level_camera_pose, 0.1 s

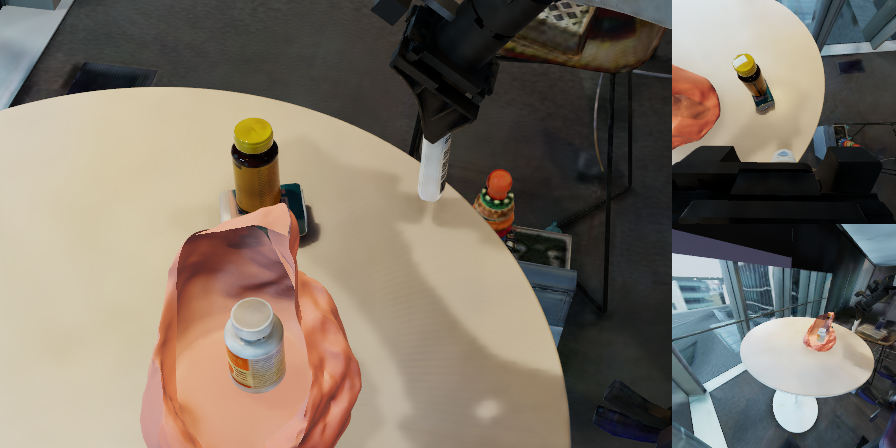R 107 679 754, -52 84 15, 26 -1 96, 40. Camera 818, 0 74 67, 100 0 0
R527670439448584515526499596040

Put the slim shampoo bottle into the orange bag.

R524655433447584513523500597000
